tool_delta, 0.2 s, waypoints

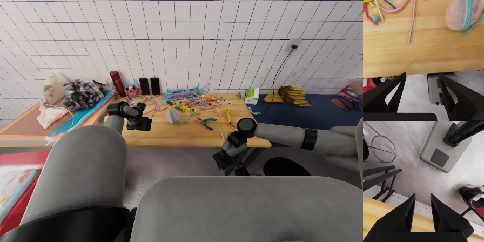R 202 572 245, 3 100 -7, -89 0 -46, 34. L -221 498 438, 3 91 41, 100 1 -9, 74. Base. Camera 630, 0 71 70, 100 1 0

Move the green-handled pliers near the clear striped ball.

R500500500500500500501 L500500500500500500501 B510500500
